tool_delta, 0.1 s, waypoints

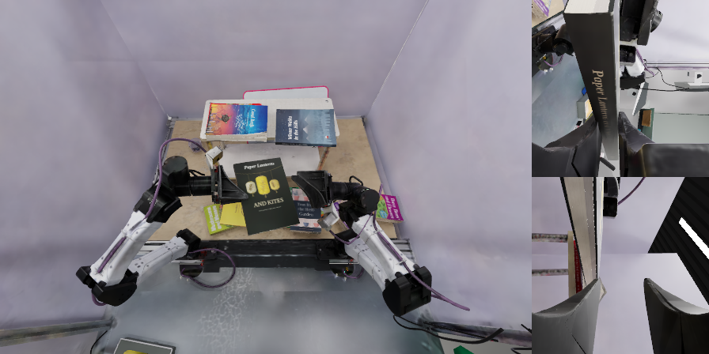R 93 571 317, -98 -21 -7, 22 -95 -24, 41. L -70 578 264, 97 18 14, 20 -97 -11, 16. Camera 952, -1 87 49, 100 1 0

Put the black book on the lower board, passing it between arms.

R513485486504508509499 L514466506504516496484
